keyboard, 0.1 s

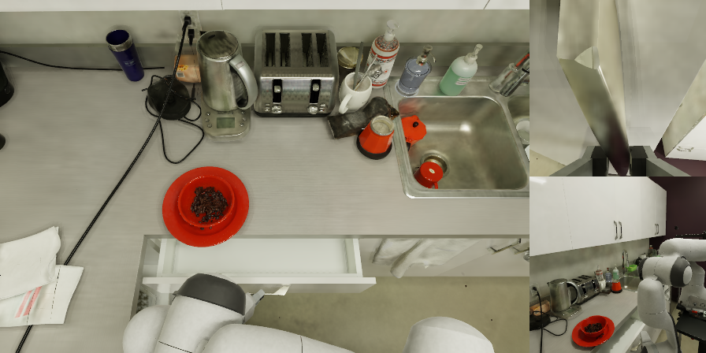R -19 1037 135, 73 11 67, 8 -99 9, 14. Camera 1141, -1 89 45, 100 1 0

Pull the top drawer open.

> s14 x14
